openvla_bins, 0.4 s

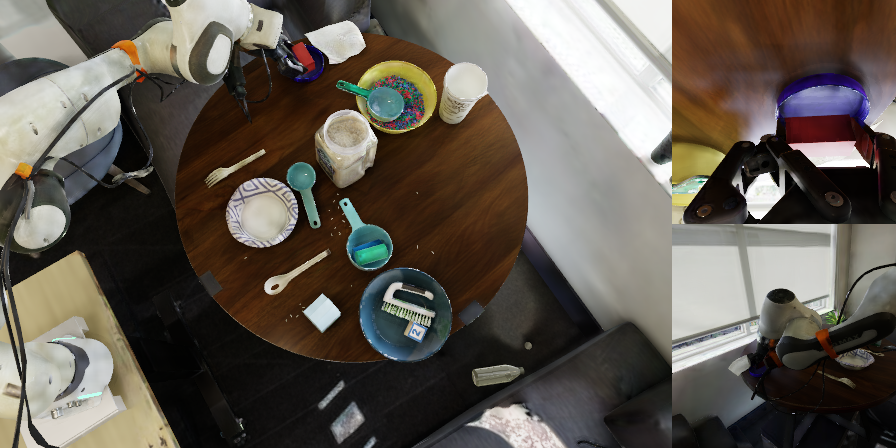R -88 -375 1086, 49 6 87, -41 -87 29, 61. Camera 968, 0 -29 -96

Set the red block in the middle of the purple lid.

128 128 130 128 128 128 61
